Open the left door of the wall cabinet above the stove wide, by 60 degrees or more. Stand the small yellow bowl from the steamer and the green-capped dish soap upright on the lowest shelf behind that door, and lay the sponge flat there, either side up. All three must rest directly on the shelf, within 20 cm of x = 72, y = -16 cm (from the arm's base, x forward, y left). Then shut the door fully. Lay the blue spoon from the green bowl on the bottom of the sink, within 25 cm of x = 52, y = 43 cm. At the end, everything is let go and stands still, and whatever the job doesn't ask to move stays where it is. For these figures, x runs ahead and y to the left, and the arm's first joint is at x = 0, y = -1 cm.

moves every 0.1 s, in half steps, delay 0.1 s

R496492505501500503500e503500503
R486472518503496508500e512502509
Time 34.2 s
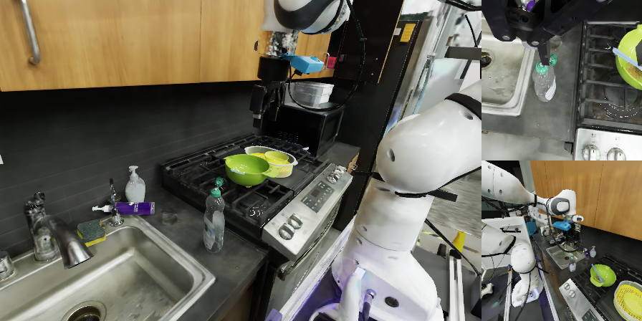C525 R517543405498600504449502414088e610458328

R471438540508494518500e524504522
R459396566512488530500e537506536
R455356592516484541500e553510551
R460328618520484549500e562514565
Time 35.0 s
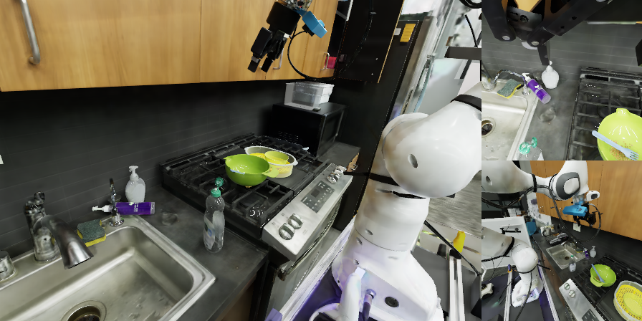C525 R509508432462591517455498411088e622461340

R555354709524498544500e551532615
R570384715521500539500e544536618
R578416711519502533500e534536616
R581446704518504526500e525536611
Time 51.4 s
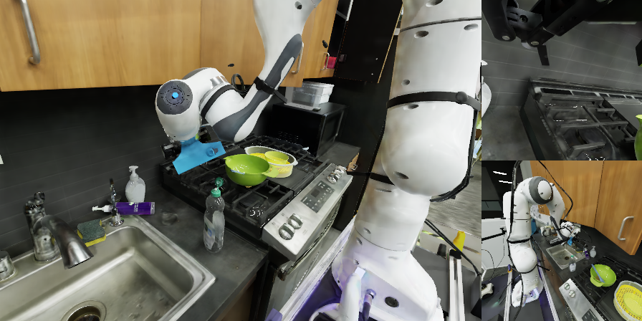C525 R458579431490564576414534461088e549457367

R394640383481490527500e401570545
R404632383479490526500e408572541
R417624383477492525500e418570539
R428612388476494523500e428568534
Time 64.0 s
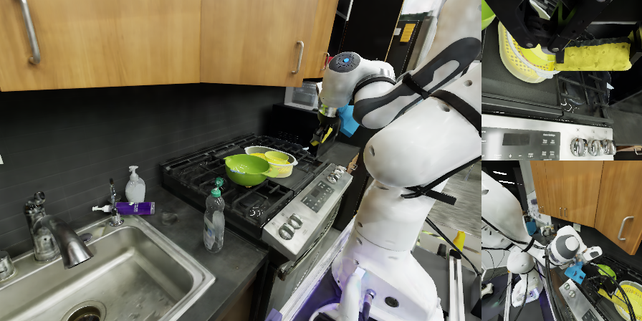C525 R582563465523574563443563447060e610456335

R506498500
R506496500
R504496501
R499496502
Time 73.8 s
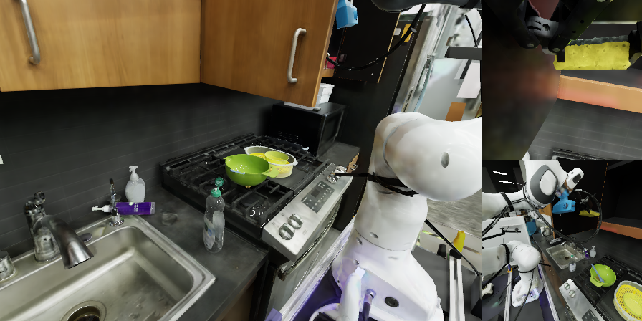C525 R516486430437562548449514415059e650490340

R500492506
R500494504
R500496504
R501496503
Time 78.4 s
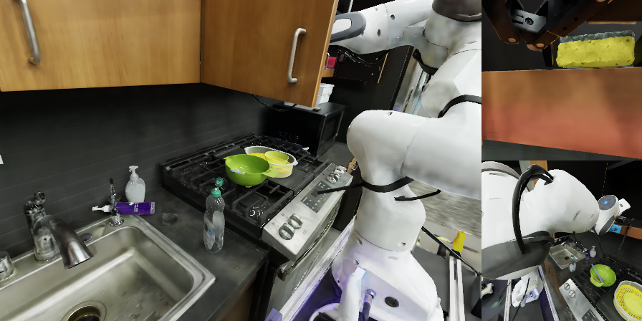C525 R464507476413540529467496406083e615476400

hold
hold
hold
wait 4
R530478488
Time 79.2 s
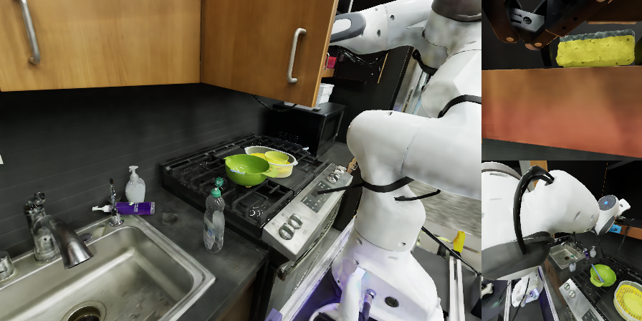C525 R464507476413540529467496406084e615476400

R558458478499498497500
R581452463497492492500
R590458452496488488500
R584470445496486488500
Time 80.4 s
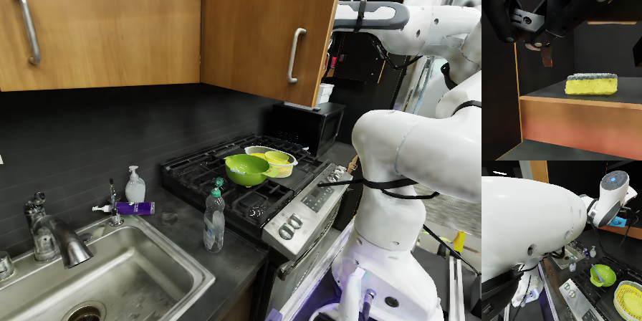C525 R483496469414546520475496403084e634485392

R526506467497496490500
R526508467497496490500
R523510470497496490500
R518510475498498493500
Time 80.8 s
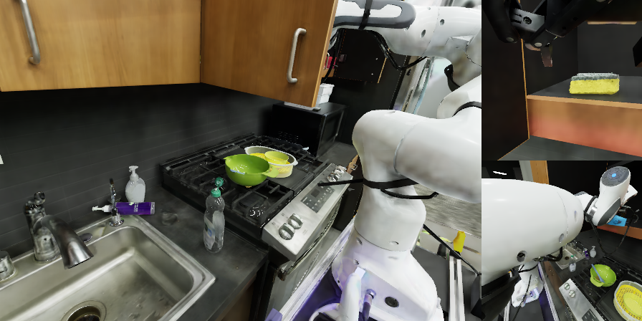C525 R485495467414548519477496403084e636486391

R513512477498498493500
R510512480498498493500
R510512480498500493500
R509512482498500493500
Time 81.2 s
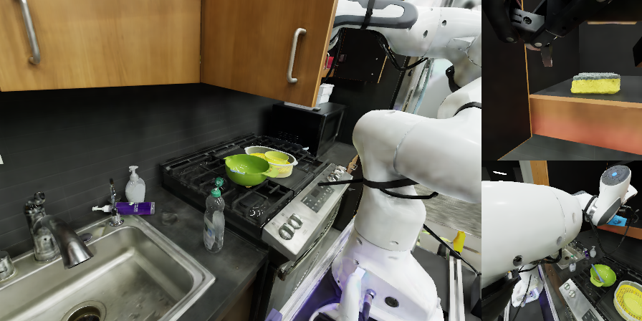C525 R486495466414548518478496403084e636487391

R508510484498500493500
R508508490
R503504497
R502502501
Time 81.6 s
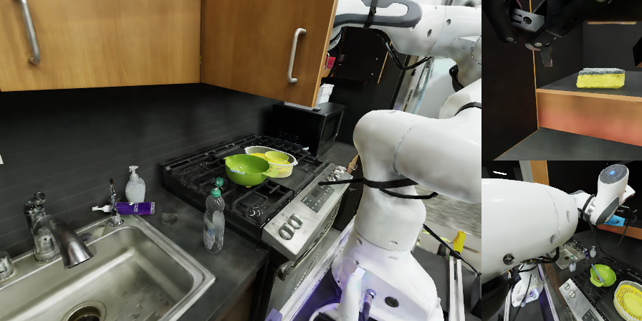C525 R487496464415550517478497402084e637487389

hold
hold
hold
hold
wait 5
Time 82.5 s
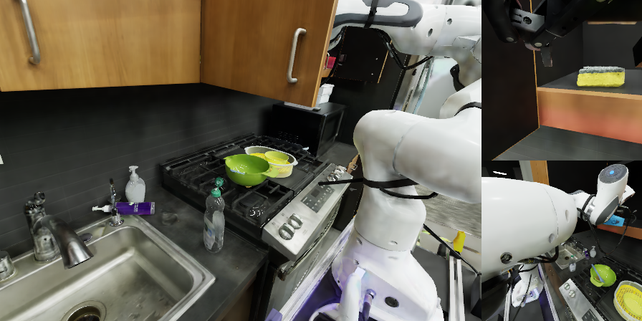C525 R487497463416551517478496403084e637486389

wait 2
R499498504
R499512504493502502500e499502502
R499550502473506502500e500506506
R503610497445514502500e501514513
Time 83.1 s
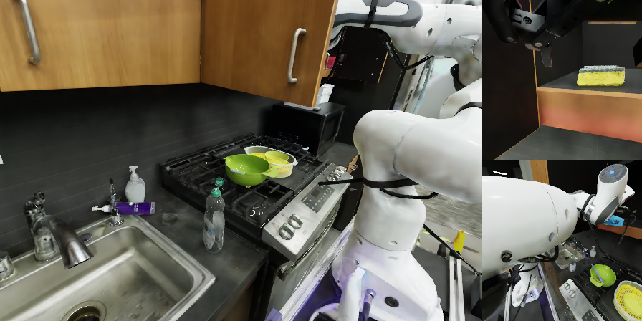C525 R487497464416551517477494403084e637486389

R506676485411522502500e504524523
R510732463381530502500e505536530
R514766437356538501500e507546537
R518780406335546497500e510554540
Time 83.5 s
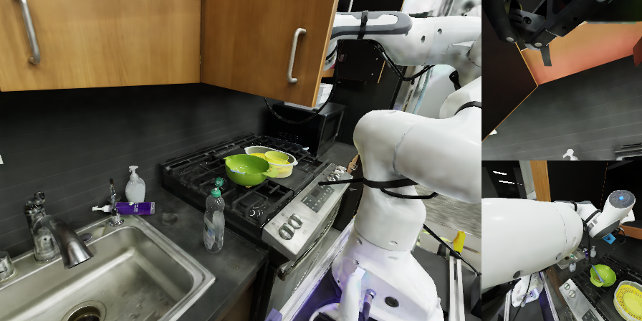C525 R490523462417556503465452420084e637488391

R507696421380534498500e506546533
R512690399371540494500e507548531
R515690375352548489500e510550530
R527712343328558484500e512558530
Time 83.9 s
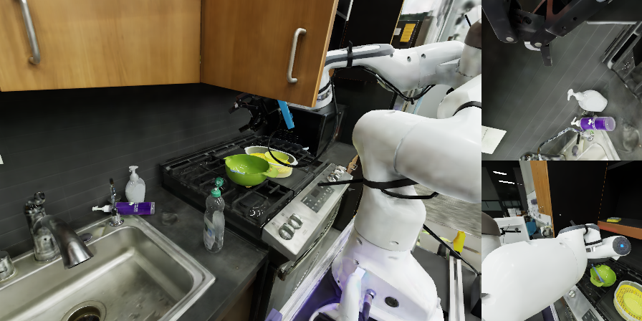C525 R494558451417553481450416480084e638493394

R533710324321558479500e513562527
R533682317325558476500e515560523
R528644326338552475500e514556518
R520606345359544477500e513552516
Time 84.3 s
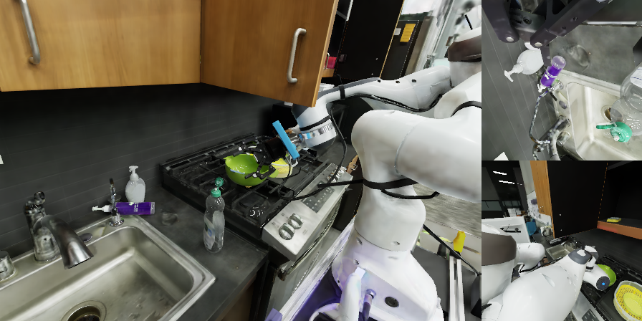C525 R502590427414538466449444565084e639499397

R511574373387534481500e512544513
R501544410421524488500e509536510
R492520443453512494500e505528509
R487508467475506499500
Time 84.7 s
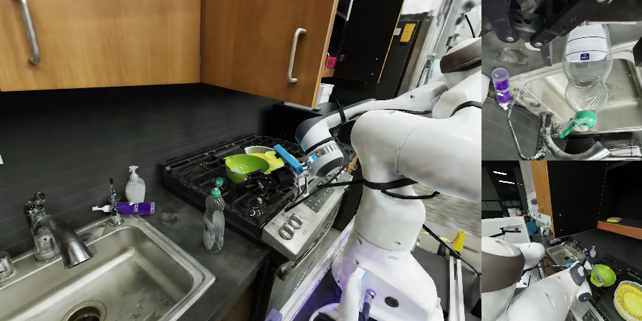C525 R506602411411528465461492592084e641502398

R485502479485502500500
R484502481490500503500
R486502482492500503500
R486502482492500503500
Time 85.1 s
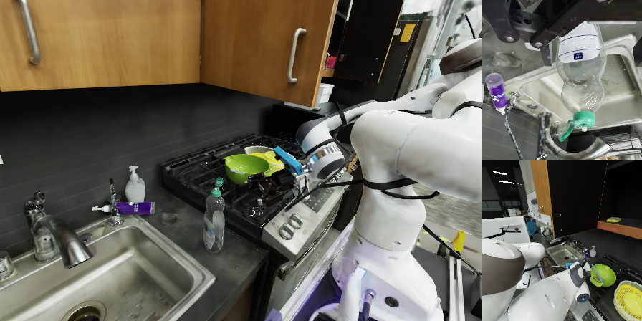C525 R506602409410527465463498593084e641503398

R487502484495500502500
R489502489
R493502497
hold
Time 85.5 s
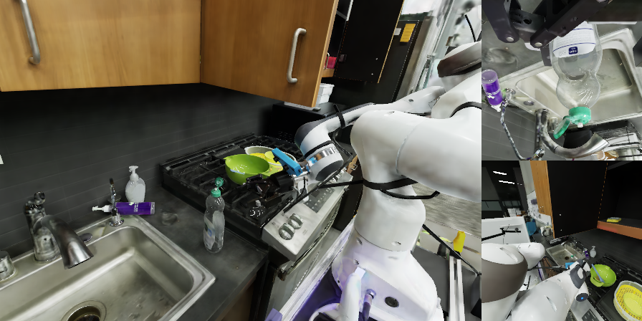C525 R504602407410525464462500593084e641505399

R500504504
R502504505
R503502503
hold
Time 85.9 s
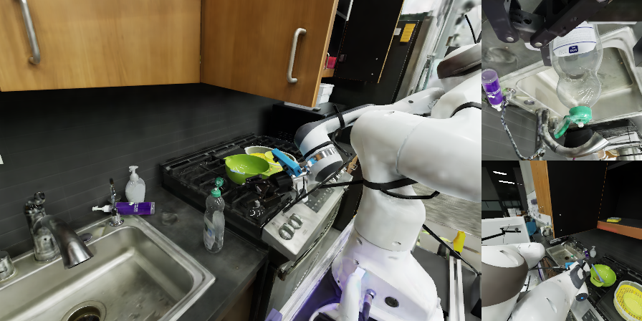C525 R504602407410525464463500593084e641506399

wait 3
R475512492498498506500
R448524484496498511500
R427534478494498515500
R409538475495500519500
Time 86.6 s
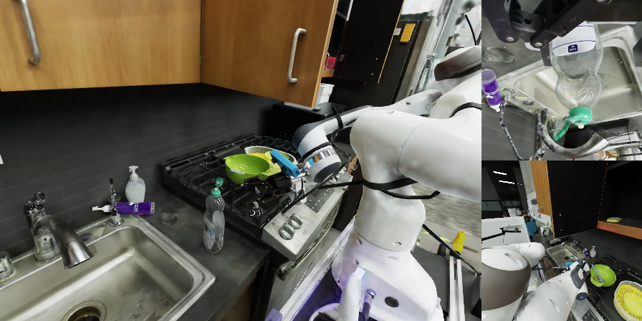C525 R502603406410524463462501593084e640509401

R401536474494500521500
R402532476496502522500
R422524486497504518500
R440518494499504514500
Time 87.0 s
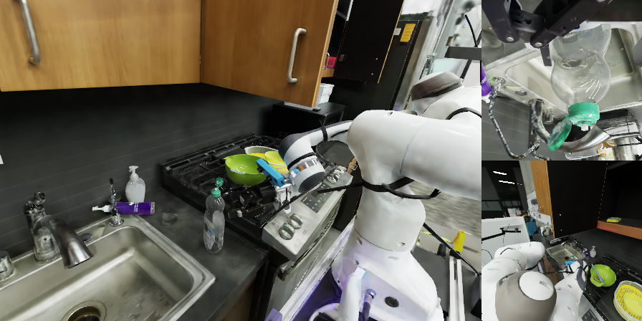C525 R489608400410517461460502592084e637523409

R463512502500504511500
R477508508503504508500
R488508508504502506500
R493506508505502504500
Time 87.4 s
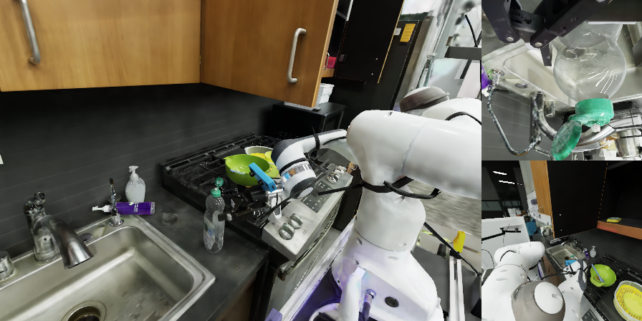C525 R483609399409513461461503592084e634532412

R495508507505502504500
R496508505505502504500
R496506505505500504500e490498509
R496506505505500504500e487496510
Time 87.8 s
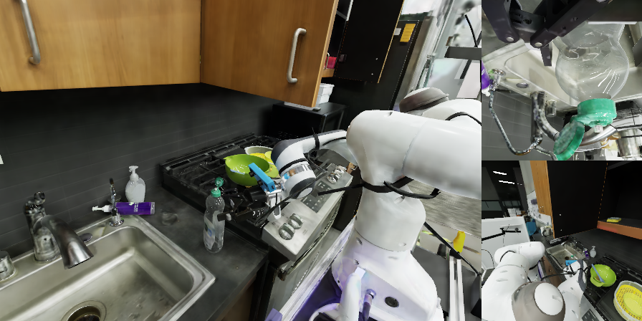C525 R483609399408513462462503592084e634533412

R496506505503500503460
R497504501501500503460
R500500500501500503460
R500496500499500502460
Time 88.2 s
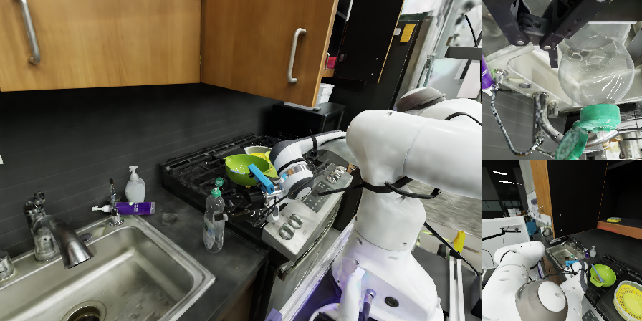C525 R482611399408513462462500593067e633533413

R502496501499500502460
R503496499499500502460
R503496499499500502460
R503496499499500502460
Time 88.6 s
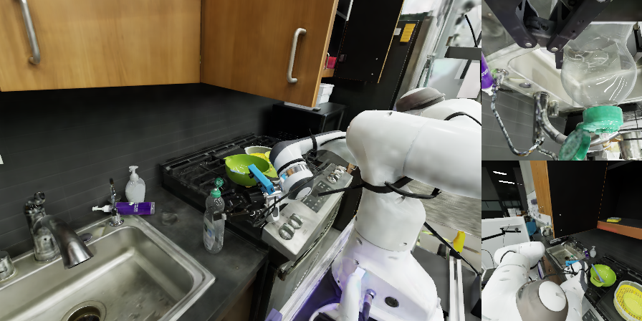C525 R482611399408512463462500593061e633533413

R502496501
R502496501
R502496501
R502496501
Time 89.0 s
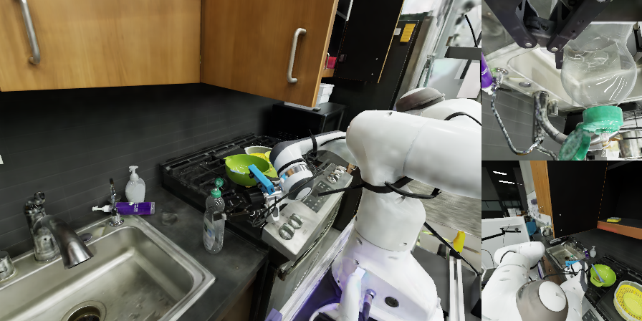C525 R482611399408512462462500593061e633533413

R503450508
R504406517
R515372543
R530362559
R547366566499504491490
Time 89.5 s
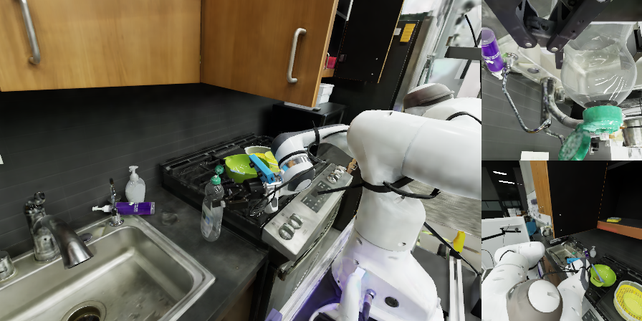C525 R481598405407508464464498593061e636528410

R554372564498508488490
R553374557496510488490
R549376551496512488490
R540378550495512490490
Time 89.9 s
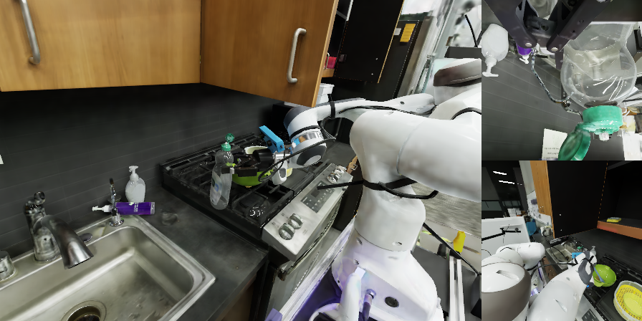C525 R487577419405507470470497595061e642514402

R532378549495512490490
R526378549494512489490
R521378549494514489490
R513420527494508489490
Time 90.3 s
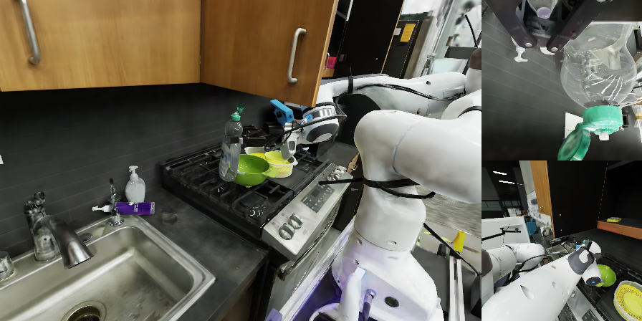C525 R491556430403507478478497597061e646504391

R509464506493504491490
R502498490493500491490
R498510484492498493490e491478496
R497510481494498493490
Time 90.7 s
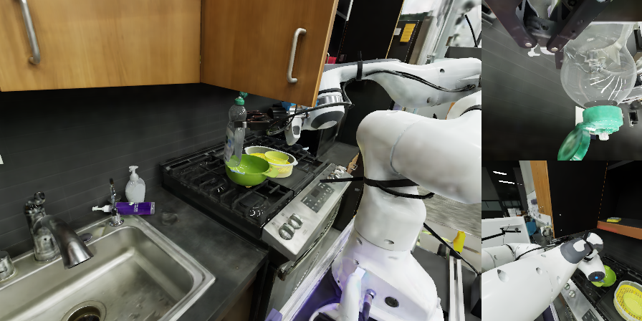C525 R493548435402509482481497598061e647499386

R496510483494498493490
R497510486497498492490
R497506490498498495490
R498502495
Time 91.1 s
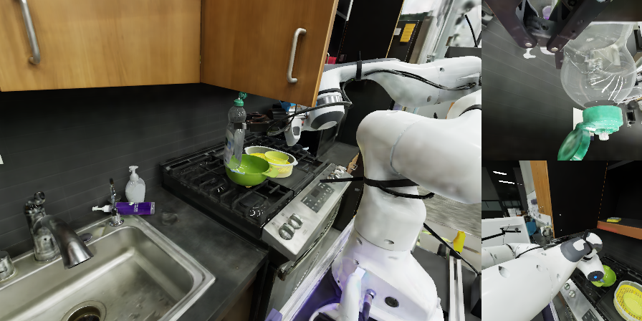C525 R493549433402510481481499598061e646498386

hold
hold
hold
hold
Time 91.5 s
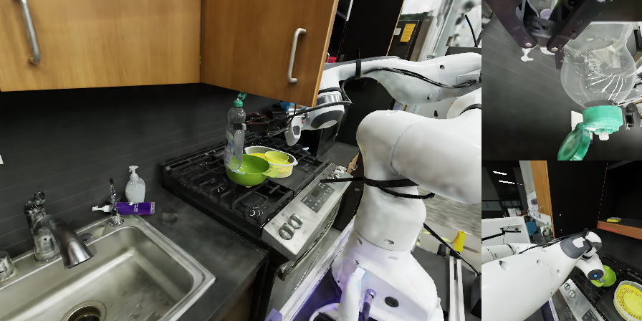C525 R493549432403512480480500598061e646496385

hold
R503456525499506502490
R507414548499512502490
R511378569500516500490
R515364581500518500490
R516366586501520498490
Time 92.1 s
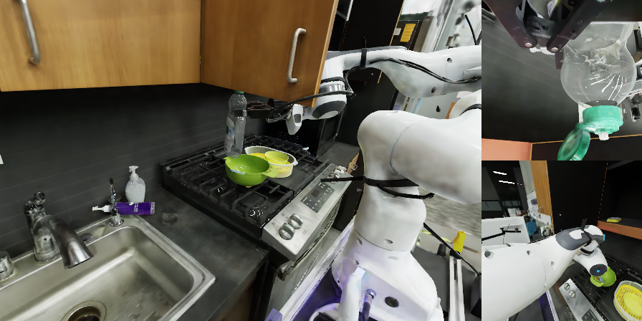C525 R493537438402510484484500599061e646494382

R512370584501520498490
R507372585501520498490
R505372586499520497490
R503372589500520496490
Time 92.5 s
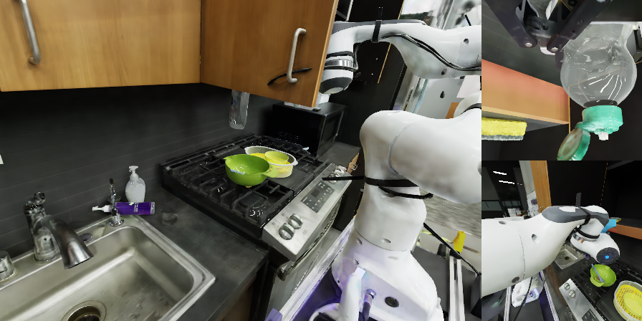C525 R495515448401509493493500600061e645488377

R502372593500522496490
R501372595500522496490
R499374596500524496490
R495374599500524496490
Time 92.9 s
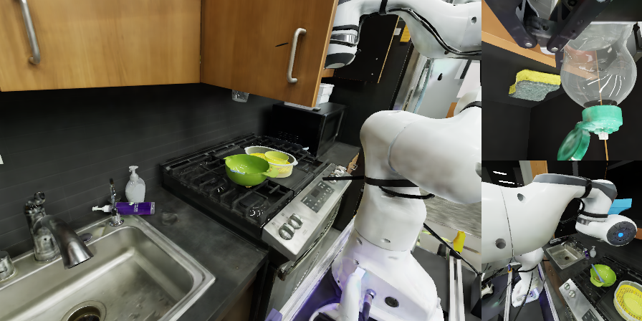C525 R496495459400508501501501600061e641482375

R491372600500524496490
R485372604501524496490
R477370607501524496490
R458384612501524496490
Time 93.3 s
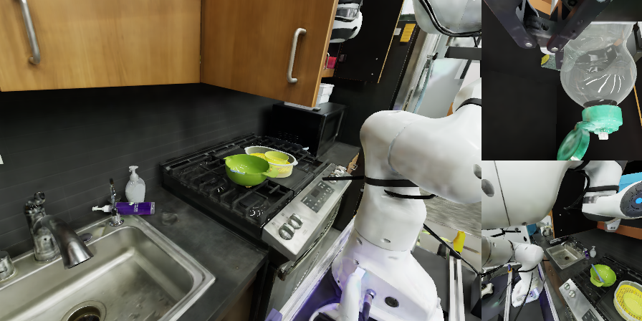C525 R496475471401509510510501599061e634474375

R443396617501524496490
R421436607501522496490
R411470596501520496490
R406496586501518496490
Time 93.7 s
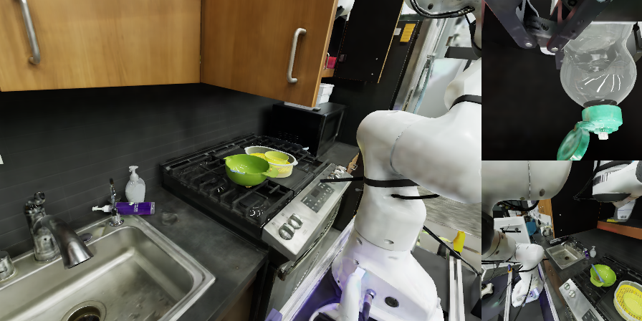C525 R488462483402509518518501598061e623467379

R431502567503516499490
R435500567503516499490
R437498568504516501490
R428500573506516502490
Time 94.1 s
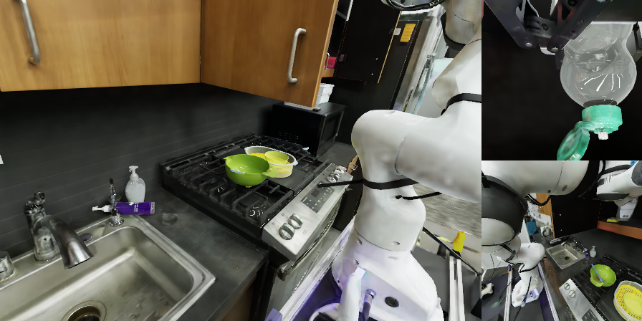C525 R476463489403511523523503597061e611464386

R442498561506514500490
R435498560508512501490
R433498562509512499490
R423498569508512501490
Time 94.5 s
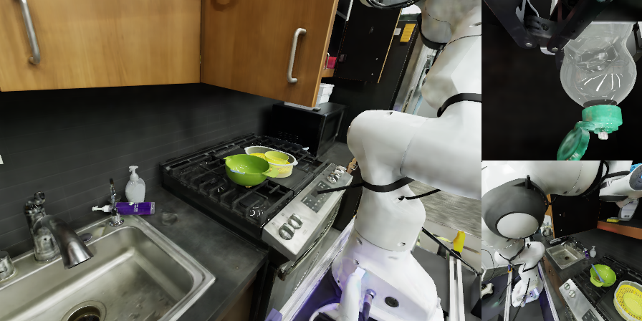C525 R466465495404511526527504596061e603464393

R438496559508510501490
R436496559508508501490
R435498562508508501490
R425500569509508499490
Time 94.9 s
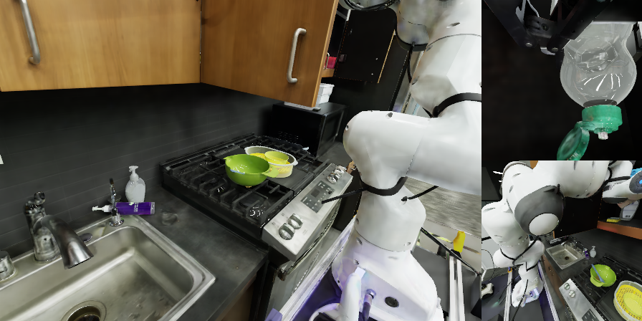C525 R455467500405511528528504596061e593466399

R438500559509506499490
R458500546508506501490
R479502537506506502490
R495504535506506502490
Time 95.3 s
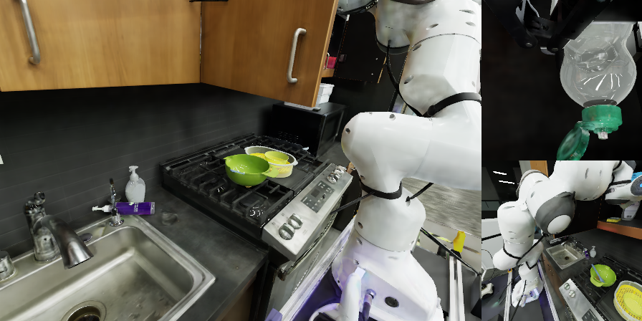C525 R447468505405512528529502596061e584468403

R500506532506506502490
R499504530506506500490
R498502527508506501490
R497500525508506501490
